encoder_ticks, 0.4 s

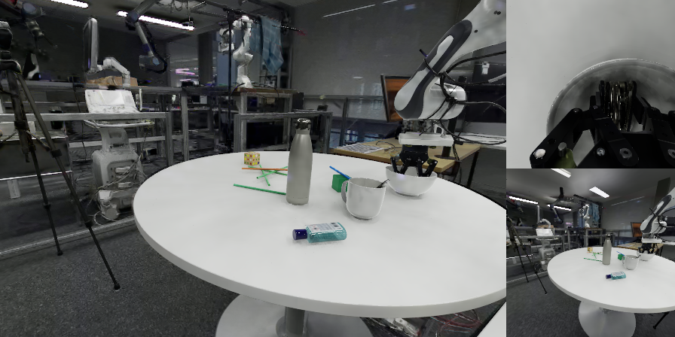R joints -30 30 1 -117 0 142 26, 503 -277 36, -8 4 -100, 81 59 -4, 43. Camera 84 629 307, 81 -52 -26, -54 -84 3
1709,2391,2061,720,2054,3658,2339,43

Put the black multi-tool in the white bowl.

1710,2392,2061,723,2054,3658,2339,8
